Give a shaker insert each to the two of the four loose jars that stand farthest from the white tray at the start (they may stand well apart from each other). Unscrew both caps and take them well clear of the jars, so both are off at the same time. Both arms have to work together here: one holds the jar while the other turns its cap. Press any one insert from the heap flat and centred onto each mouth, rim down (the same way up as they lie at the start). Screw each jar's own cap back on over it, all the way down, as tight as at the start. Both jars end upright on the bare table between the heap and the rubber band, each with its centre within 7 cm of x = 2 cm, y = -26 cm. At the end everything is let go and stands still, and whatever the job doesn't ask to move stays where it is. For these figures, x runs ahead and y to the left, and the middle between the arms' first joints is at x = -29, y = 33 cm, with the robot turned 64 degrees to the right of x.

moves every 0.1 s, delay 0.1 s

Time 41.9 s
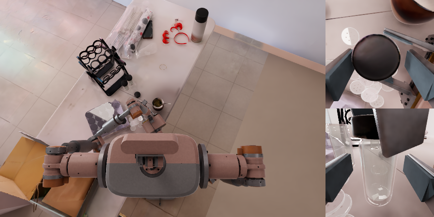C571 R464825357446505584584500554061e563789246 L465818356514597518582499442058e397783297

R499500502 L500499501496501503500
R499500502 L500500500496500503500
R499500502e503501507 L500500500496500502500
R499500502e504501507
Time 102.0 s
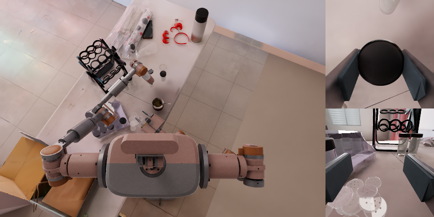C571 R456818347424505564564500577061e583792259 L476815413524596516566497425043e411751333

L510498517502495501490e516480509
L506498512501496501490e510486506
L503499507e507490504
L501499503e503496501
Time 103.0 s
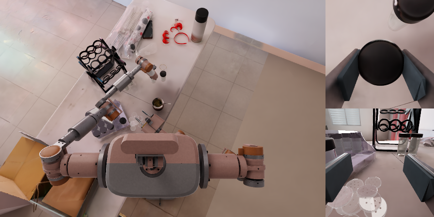C571 R456818347424505564564500577061e583792259 L480815419521596519570499429043e417743337

L500510500
L500506500e492496505
L500503500500500500517e492497504
L498501501501500501517
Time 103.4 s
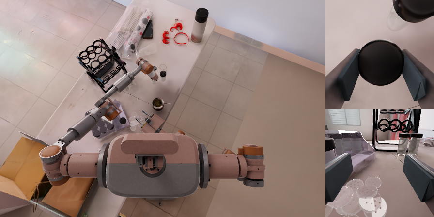C571 R456818347424505564564500577061e583792259 L481818418522596519570498429046e417743337

L499501500501500500511
hold
hold
hold
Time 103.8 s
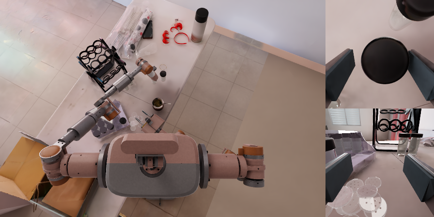C571 R456818347424505564564500577061e583792259 L480818419521596520570499429060e415743337

L499487497
L497475494
L492464484
L487458474e460507504
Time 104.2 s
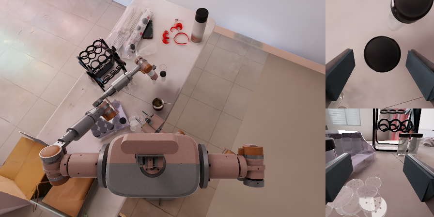C571 R456818347424505564564500577061e583792259 L478809416521596520570499429060e409745337

L482461466e454507502
L477466461
L486482477
L496496494
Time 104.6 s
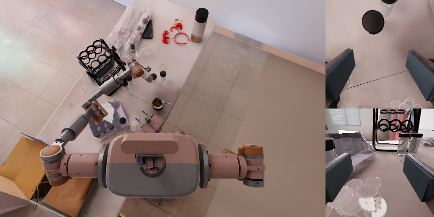C571 R456818347424505564564500577061e583792259 L471795403521596520570499429060e397748337

hold
hold
hold
hold
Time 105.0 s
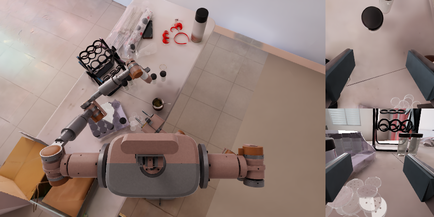C571 R456818347424505564564500577061e583792259 L471795403521596520570499429060e396749337

hold
hold
hold
hold
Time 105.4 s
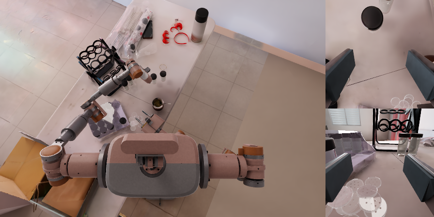C571 R456818347424505564564500577061e583792259 L471795403521596520570499429060e396749337

hold
hold
hold
hold
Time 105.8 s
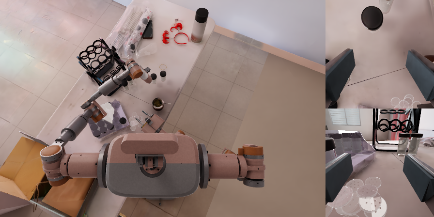C571 R456818347424505564564500577061e583792259 L471795403521596520570499429060e396749337

done
